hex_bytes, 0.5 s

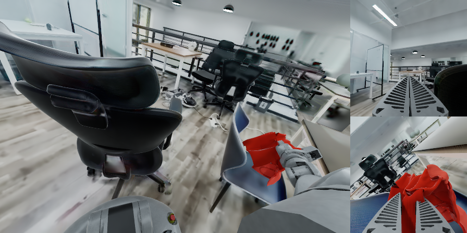R 675 424 562, 51 29 81, 54 62 -57, 36. L -542 257 411, 12 -22 97, 99 0 -12, 0. Base. Head -22 35. Camera 1174, 10 53 84, 98 -19 0

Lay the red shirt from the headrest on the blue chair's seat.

7198ED8AE7747B7992FFF7E082880E800800800FFF800800800800800
